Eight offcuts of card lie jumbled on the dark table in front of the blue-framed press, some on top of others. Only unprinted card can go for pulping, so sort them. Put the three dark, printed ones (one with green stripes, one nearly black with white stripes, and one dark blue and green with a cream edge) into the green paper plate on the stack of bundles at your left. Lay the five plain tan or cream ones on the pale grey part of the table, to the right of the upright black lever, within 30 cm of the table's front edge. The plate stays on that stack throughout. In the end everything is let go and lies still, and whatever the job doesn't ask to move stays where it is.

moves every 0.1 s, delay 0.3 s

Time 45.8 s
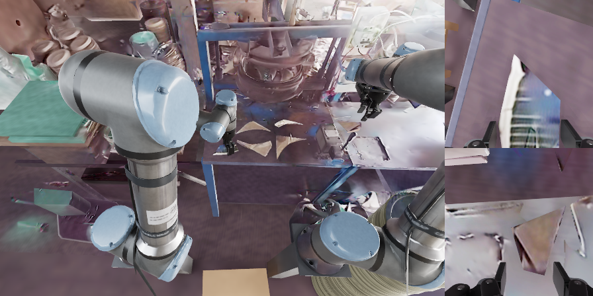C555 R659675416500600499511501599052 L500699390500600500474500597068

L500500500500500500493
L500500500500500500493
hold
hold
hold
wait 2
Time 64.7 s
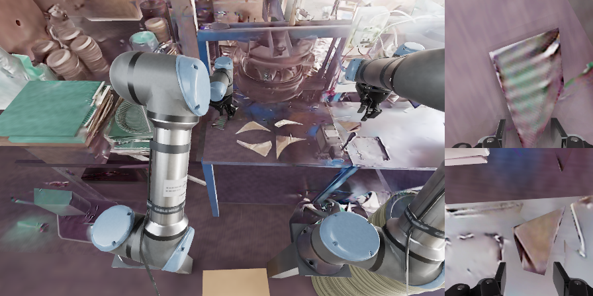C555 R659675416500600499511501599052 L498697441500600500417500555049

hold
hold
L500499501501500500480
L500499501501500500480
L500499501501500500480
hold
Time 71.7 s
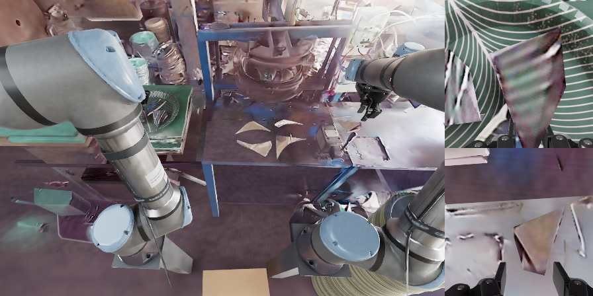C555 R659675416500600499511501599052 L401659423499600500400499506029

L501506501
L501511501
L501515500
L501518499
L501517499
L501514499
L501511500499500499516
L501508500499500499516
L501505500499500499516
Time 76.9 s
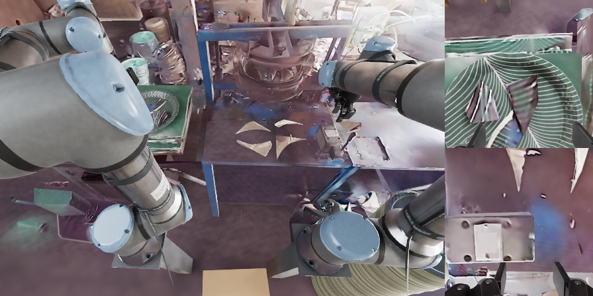C555 R616662402500600499503501600052 L400627408500600500400500506088

R483498485
R492499493
R496500496
R498500498
hold
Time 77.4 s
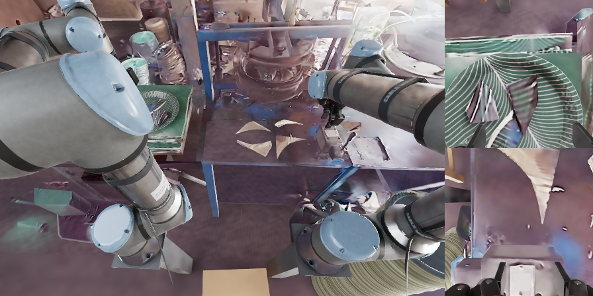C555 R604659393500600499501501600052 L400627408500600500400500506088

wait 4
R494510506
R478534517500498500500
R455566529
R436594534500496500500
R444581527500497500500
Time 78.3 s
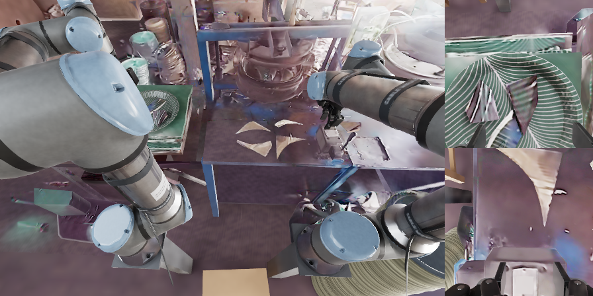C555 R603661393500600499501501600052 L400627408500600500400500506088

R441584521500496500500
R452569513500497500500
R465550508
R477533504
R488518502
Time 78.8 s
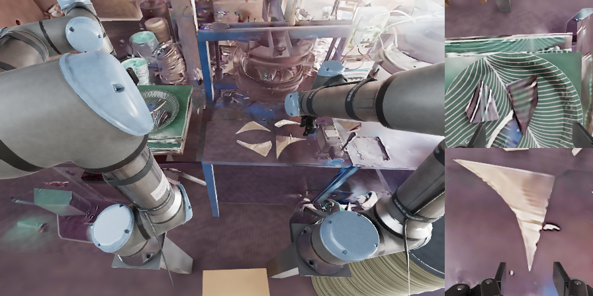C555 R586684402500600499497501600052 L400627408500600500400500506088

R494509501
R497505500
R499503500
hold
hold
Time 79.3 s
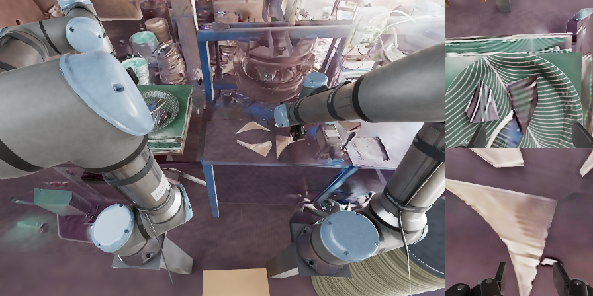C555 R581692403500600499496501600052 L400627408500600500400500506088

hold
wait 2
R501501500500500500491
R501502499500500500491
R501504499500500500491
R501505499
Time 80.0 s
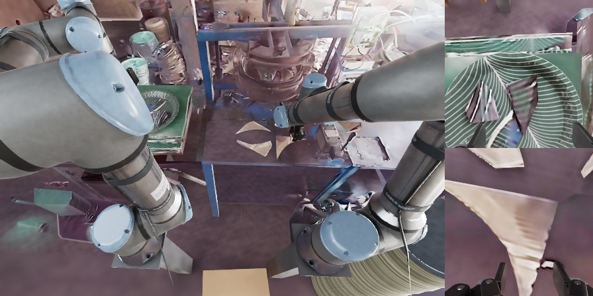C555 R581693403500600499496501600052 L400627408500600500400500506088

R501505499
R501505499
R501505499
R501505498
R501504498
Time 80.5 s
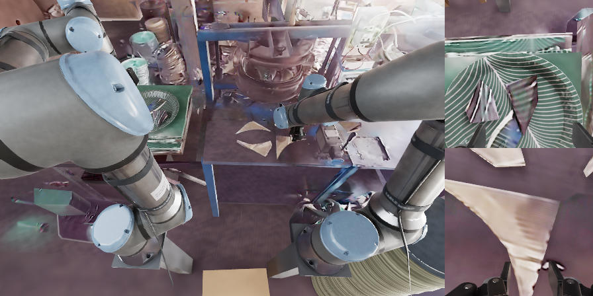C555 R581694403500600499496501600043 L400627408500600500400500506088

R502504498
R502504499
R501503499
R501503500
R501503500
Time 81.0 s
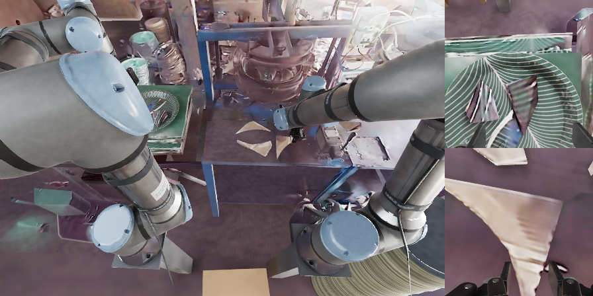C555 R581695402500600499496501600043 L400627408500600500400500506088

R501503500
R501503500
R501503500
R500503500
R500502500
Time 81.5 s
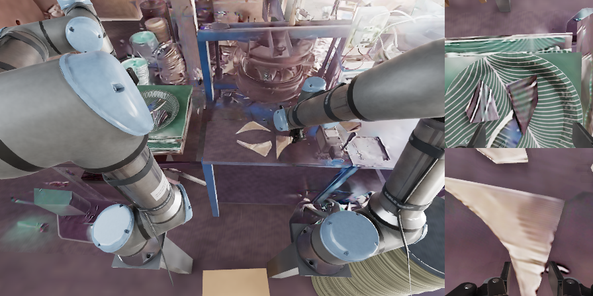C555 R581696402500600499496501600043 L400627408500600500400500506088

R500502500
hold
hold
hold
hold
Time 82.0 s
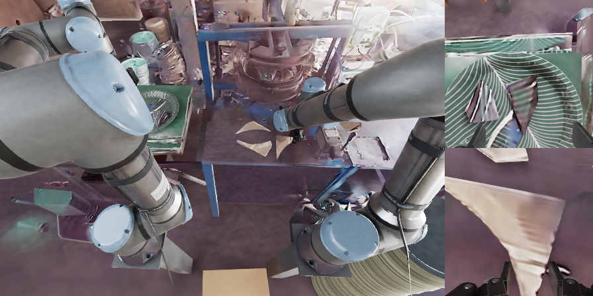C555 R581697402500600499496501600043 L400627408500600500400500506088

hold
hold
hold
hold
hold
hold
hold
R500500500
R500501500
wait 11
R500497500
R500495500
R500495500
R500496500
R500498501
hold
hold
hold
hold
